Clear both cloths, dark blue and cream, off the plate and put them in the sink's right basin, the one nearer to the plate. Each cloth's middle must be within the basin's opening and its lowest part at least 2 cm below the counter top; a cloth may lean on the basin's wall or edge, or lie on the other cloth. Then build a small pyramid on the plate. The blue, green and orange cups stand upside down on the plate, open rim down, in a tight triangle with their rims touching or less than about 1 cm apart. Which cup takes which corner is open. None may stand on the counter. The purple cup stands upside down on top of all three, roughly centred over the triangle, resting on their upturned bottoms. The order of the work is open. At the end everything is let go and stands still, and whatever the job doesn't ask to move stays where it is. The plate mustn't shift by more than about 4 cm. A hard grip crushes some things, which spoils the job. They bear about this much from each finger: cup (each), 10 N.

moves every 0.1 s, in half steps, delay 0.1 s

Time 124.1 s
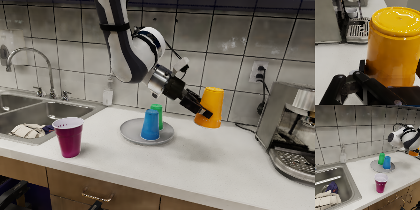C517 R548541370588543480477502403076e459428305

R434450504495502496500
R436456507495502496500
R435456513495504496500
R425454523495504496500
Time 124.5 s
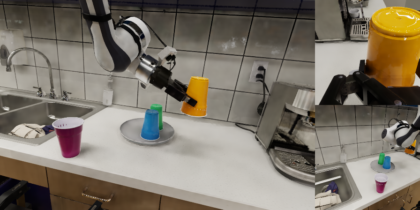C517 R535534375588543479476502403076e453426304

R437456522495504496500
R435458526495504496500
R434462529496504495500
R426464535496504495500
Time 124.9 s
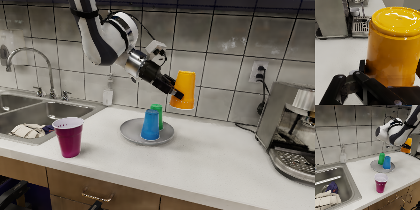C517 R525531381587543478475501403076e450426305

R439472528496504495500
R437480532494504495500
R435486536494506495500
R428488543495506496500
